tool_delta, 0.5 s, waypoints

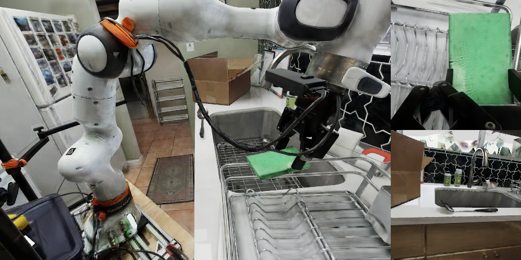R 177 270 363, -38 93 -4, -10 1 100, 69. Camera 707, -5 44 90, 99 12 0

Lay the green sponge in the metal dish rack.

R483429545494497515467
